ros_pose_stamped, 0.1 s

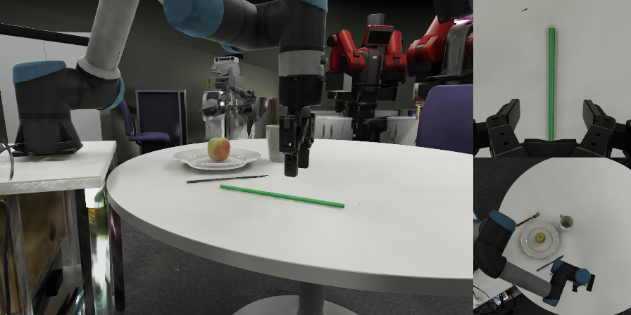R 504 -439 68, 1 0 -100, -73 -68 -1, 65. Camera 237 -889 180, 31 93 -19, 95 -32 0
pose: {position: {x: 0.5041, y: -0.4390, z: 0.0679}, orientation: {x: -0.917, y: 0.399, z: -0.002, w: 0.003}}
gripper: {position: 0.0648}

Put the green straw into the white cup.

pose: {position: {x: 0.5044, y: -0.4393, z: 0.0508}, orientation: {x: -0.917, y: 0.399, z: -0.002, w: 0.003}}
